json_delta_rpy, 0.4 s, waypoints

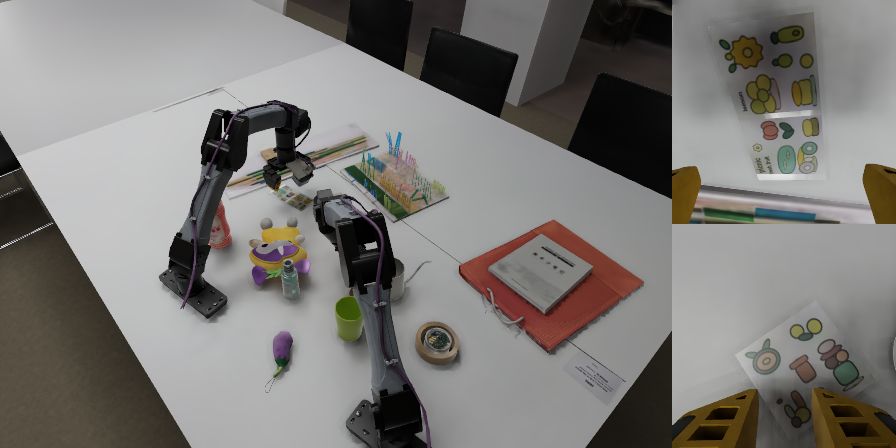R 353 33 29, 46 -21 -86, -45 -89 -2, 26. L 446 382 62, -1 0 -100, -99 14 1, 91. Camera -357 -445 956, 57 45 -69, 62 -78 0

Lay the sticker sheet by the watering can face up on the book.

{"right": {"position": {"x": 2.9, "y": -4.2, "z": -17.4}, "rotation": {"roll": -0.6, "pitch": 0.7, "yaw": 0.1}, "grip": 0.27}}
